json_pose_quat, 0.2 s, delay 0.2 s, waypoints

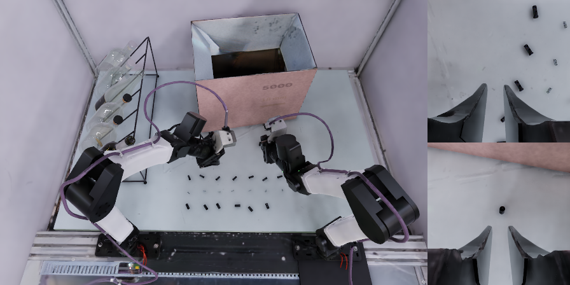R 331 -138 67, 84 32 -44, 36 -93 2, 19. L 270 30 77, 18 -69 -70, -97 -24 -1, 19. Camera -183 9 954, 51 3 -86, 2 -100 -3
{"right": {"position": [0.331, -0.138, 0.067], "rotation": [0.089, -0.833, -0.161, -0.521], "gripper": 0.019}, "left": {"position": [0.270, 0.030, 0.077], "rotation": [0.235, 0.723, -0.572, 0.309], "gripper": 0.019}}

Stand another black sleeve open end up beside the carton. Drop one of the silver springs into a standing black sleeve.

{"right": {"position": [0.322, -0.141, 0.082], "rotation": [0.044, -0.876, -0.076, -0.474], "gripper": 0.020}, "left": {"position": [0.231, 0.040, 0.075], "rotation": [0.220, 0.680, -0.665, 0.217], "gripper": 0.020}}
